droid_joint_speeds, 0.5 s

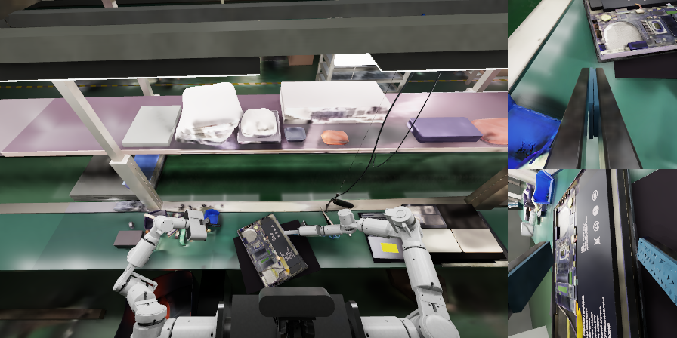R joints -8 76 -38 -65 22 -24 129, 478 -92 67, 17 84 -52, 29 -54 -79, 73. L joints -116 -53 120 -96 -80 66 49, 501 302 109, 23 -72 -65, -95 -30 0, 0. Camera -42 73 1251, 64 2 -77, 0 -100 -3

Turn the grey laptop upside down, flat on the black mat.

[0.14, -0.03, -0.05, -0.06, 0.01, -0.04, 0.09, 0.24, 0.00, 0.00, 0.00, 0.00, 0.00, 0.00, 0.00, 1.00]
